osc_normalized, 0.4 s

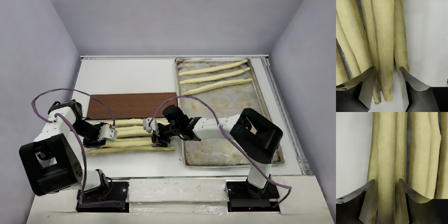R 206 105 45, -8 83 -56, 99 10 1, 39. L 196 327 67, -2 -47 -88, -100 4 0, 38. Camera -109 45 859, 50 -1 -87, -1 -100 1

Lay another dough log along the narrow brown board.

[0.000, 0.000, 0.000, -0.008, 0.005, -0.002, 0.11, -0.001, -0.002, -0.076, 0.000, 0.001, 0.000, 0.11]
